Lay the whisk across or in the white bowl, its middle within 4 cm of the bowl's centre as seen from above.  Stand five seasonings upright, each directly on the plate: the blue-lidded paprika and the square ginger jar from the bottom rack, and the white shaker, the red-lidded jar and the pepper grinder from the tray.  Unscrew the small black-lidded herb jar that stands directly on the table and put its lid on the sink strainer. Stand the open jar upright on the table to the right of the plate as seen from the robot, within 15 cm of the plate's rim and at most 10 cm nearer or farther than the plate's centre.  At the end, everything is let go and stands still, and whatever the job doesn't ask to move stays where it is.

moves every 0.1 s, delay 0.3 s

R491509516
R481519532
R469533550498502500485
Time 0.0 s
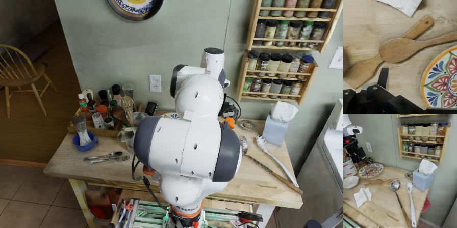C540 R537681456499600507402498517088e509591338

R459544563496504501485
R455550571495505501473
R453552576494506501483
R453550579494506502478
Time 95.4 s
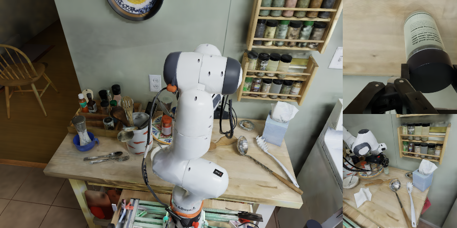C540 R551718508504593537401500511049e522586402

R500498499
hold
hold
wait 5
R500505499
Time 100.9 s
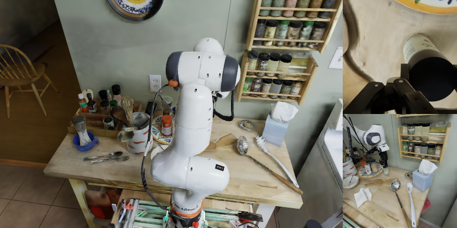C540 R551720507499600500486500599050e524591412

R498518488497463501490
R498518488498446501490
R498518488498435501490
R499518488498430501490
R499518488498427501490
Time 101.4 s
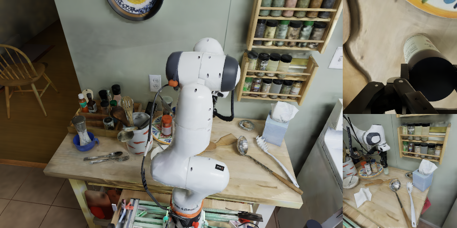C540 R551720507500600500467500594050e524591412

R499518488498426501490
R499518488498426501490
R499518488498426501490
R499518488498426502490
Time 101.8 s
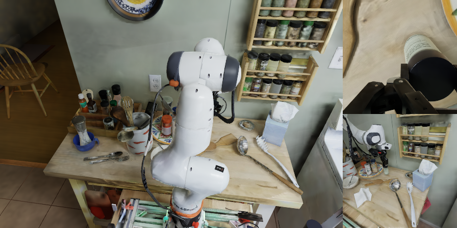C540 R551720507500600499415500552050e524591411

R499518488498426502490
R500513490499436501490
R501508492500446500490
R502502494500459500490
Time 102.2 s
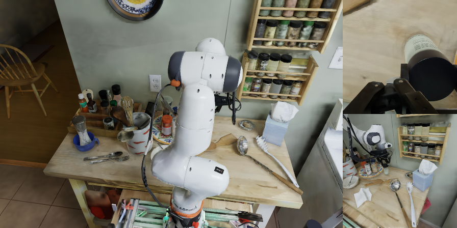C540 R551720507500600499400500491050e525591411

R503496495501468499490
R503490495501479499490
R503484495501486499490
R503478495501491499490
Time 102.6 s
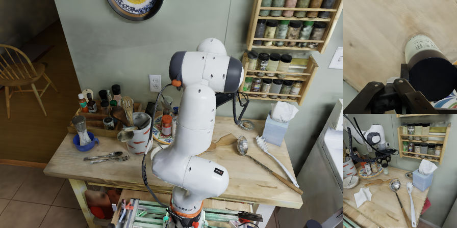C540 R551720507499600499423499437050e526591411

R503472496501493499490
R503472496501495499490
R503475496501496499490
R503482496501496500490
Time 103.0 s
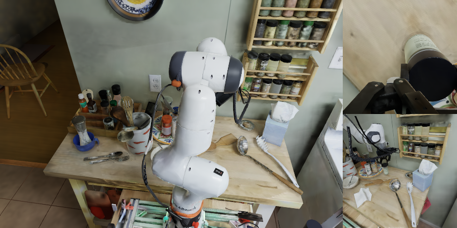C540 R551718507500600499431499428050e526590410

R503489496501497500490
R502493496501497500490
R502495497501497500490
R501495497502497500490
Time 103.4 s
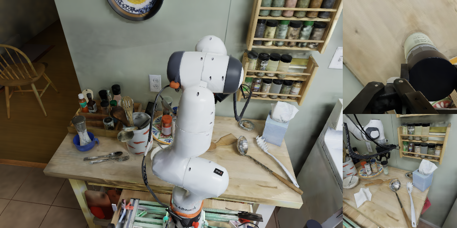C540 R551713507500600499432499427050e525589407

R501495497502497500490
R501495497
R501497497
R500499497
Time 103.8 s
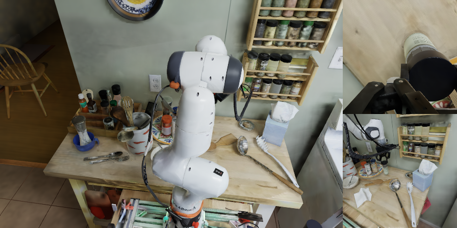C540 R551712507500600499433499426050e525588406

R499500497
R498501499
hold
R499501502
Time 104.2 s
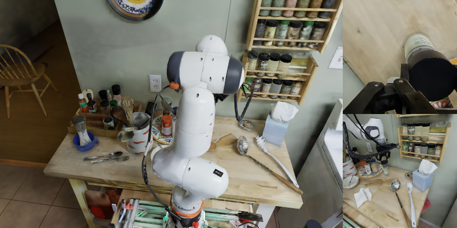C540 R552711506500600499434500425050e525588405

R500501502
R500501502
hold
hold
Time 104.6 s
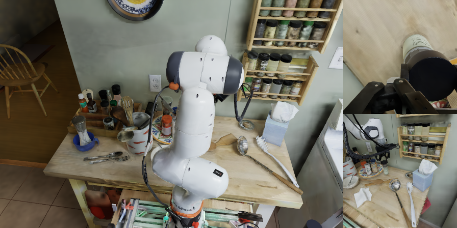C540 R551711506501600500434500425050e524588404

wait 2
R504488499502502500490
R508475497504504500490
R519477490510511499490
R530484483515517498490
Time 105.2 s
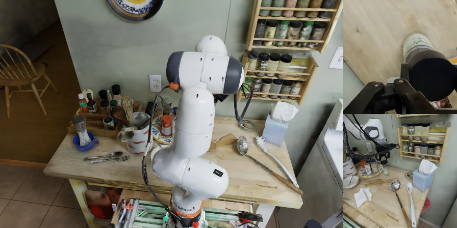C540 R551711506500600501434501425050e524587404

R539502475518525498490
R544516471520531499490
R544526474519535501490
R543530478518537503490
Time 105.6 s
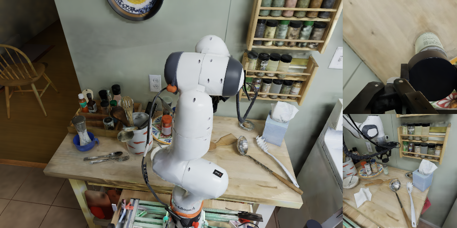C540 R557706506501599512426509433050e523586399

R540529487516539505490
R539528495514539507490
R538527504512539510490
R537527511510539512490
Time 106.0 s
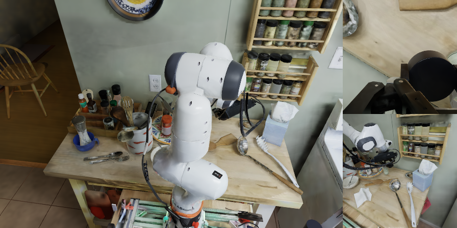C540 R572712498508595531408519465050e524585396

R537526519509539513490
R536524526509539515490
R537524532508539516490
R539525535508539517490
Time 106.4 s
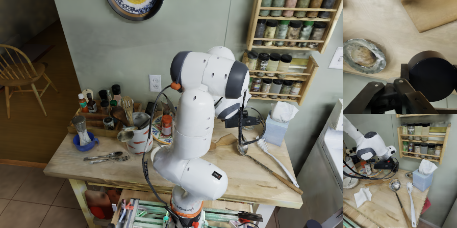C540 R582718495514591538401514501050e527586400

R540526537506532514490
R541527536505525512490
R535528533503515508490
R529528530502508506490
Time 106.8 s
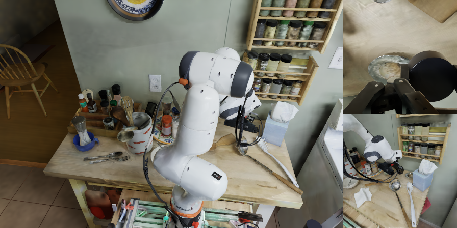C540 R594724500517590540410497544050e534592410

R520526525501504505490
R515523521500502504490
R508517517500500504490
R502512515500500503490
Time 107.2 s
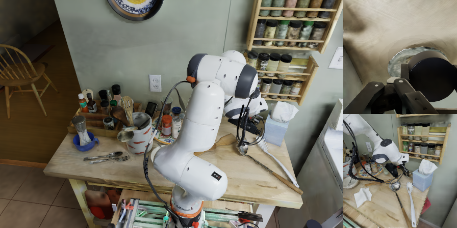C540 R605730505519590540419491558050e540598417

R499508513500499503490
R498506511500499503490
R497505510500499503490
R497506510500499503490
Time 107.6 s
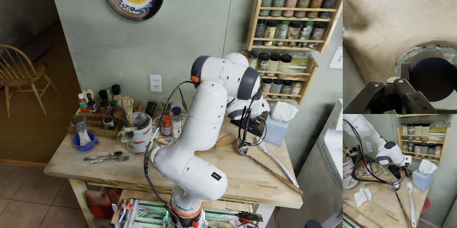C540 R608733507519590540420490559050e543601420

R498506509
R499505506
R499503504
R499501501
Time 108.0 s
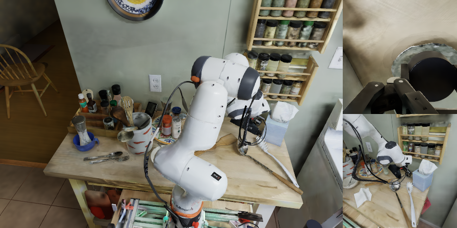C540 R608734509517590540420489559050e543602421

hold
hold
hold
hold
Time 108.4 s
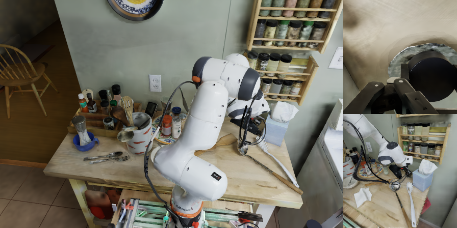C540 R608735510516590540420488559050e544603422

hold
hold
hold
hold
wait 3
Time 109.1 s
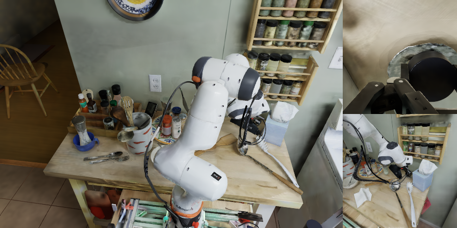C540 R608735510516590540420488559050e544603422

hold
hold
hold
hold
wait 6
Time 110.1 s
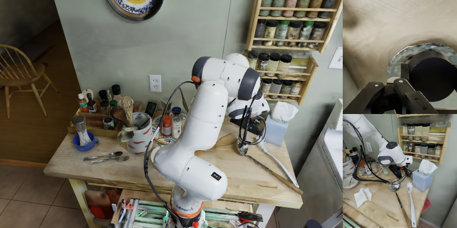C540 R607735510516590540420488559050e544603422

R503501503
R505501505
R505501504
R505501504
R505501504500500500514
R505502504500500500514
R505501504500500500514
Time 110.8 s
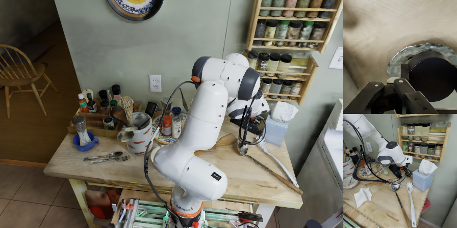C540 R607735510516590540420488559050e544602422

R505501504500500500507
R501491498
R497481493
R489469480
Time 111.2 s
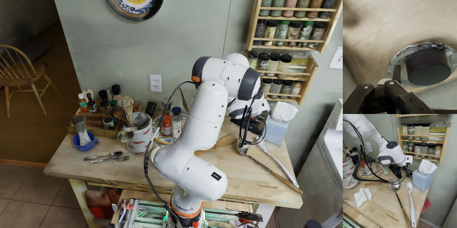C540 R608734510516590540420488559064e544602421

R481460468
R467452457497490500512
R455447450493480499512
R449447450490470497521
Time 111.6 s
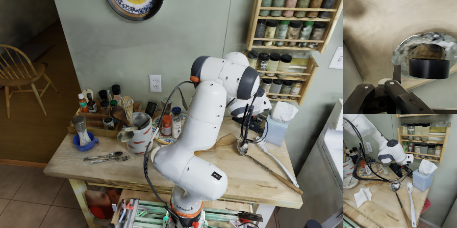C540 R609732510517590540420488559064e543601421

R447449453489464496512
R445450453489462496512
R446450453489462496500
R453453456492472496500
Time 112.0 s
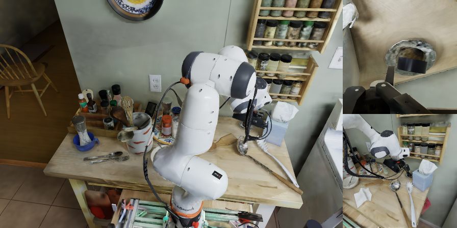C540 R600717499510593536410493543081e534590406

R459457460496482497500
R472471471499490498500
R481484481501494498500
R489494490501496499500
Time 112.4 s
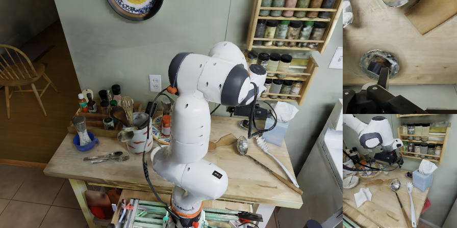C540 R587703488502596527401498513088e524583390

R494499495501496499500
R496500499501497499500
R497500500501497499500
R497499500501497499500
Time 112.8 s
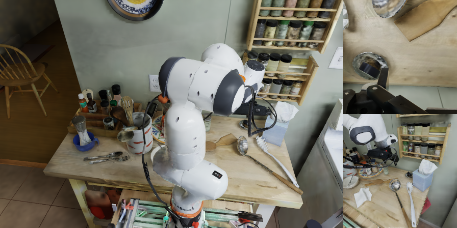C540 R582697482502596527400499509088e519582380

R498498501
R498498501
R499498501
hold
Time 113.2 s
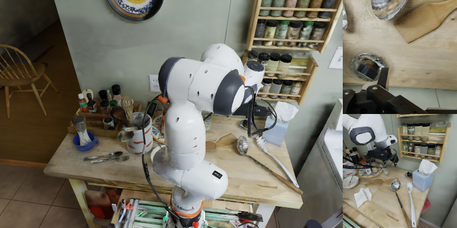C540 R581698482501597526400499507088e519582380

hold
hold
R500500502
hold
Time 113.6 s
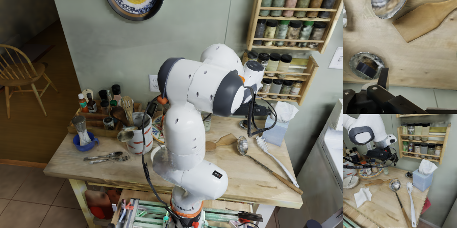C540 R581697482501596527400500505088e518582379

hold
hold
hold
hold
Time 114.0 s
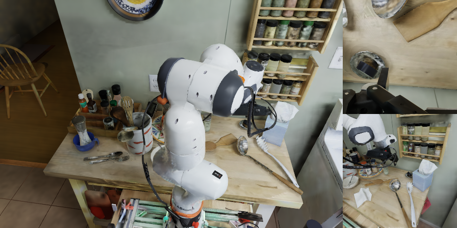C540 R581697482502596527400500505088e518582379

hold
hold
hold
hold
hold
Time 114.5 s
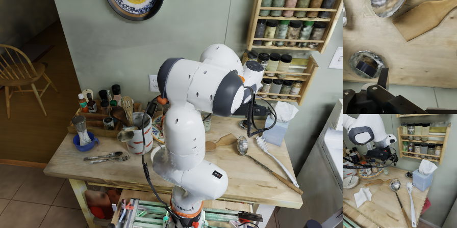C540 R581697482502596527400500506088e518582379

hold
hold
hold
hold
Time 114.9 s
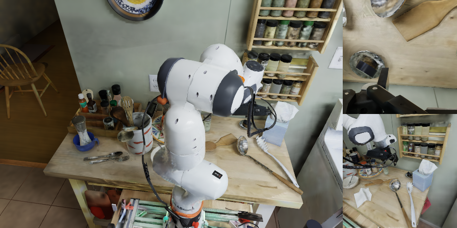C540 R581697482501596527400500506088e518582379

hold
hold
hold
hold
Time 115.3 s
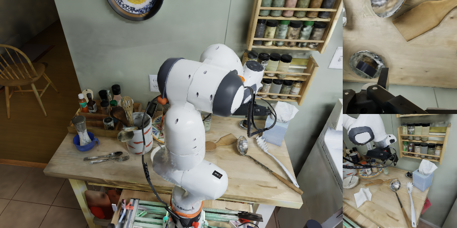C540 R581697482501596527400500506088e518582379

done
